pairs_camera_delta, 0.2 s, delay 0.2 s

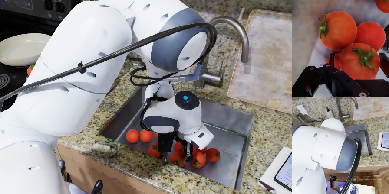R 168 213 945, 15 61 78, 3 -79 61, 73. Camera 825, 0 -77 -63

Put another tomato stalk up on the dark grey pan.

position x=-1 y=-2 z=-2 grip=-41
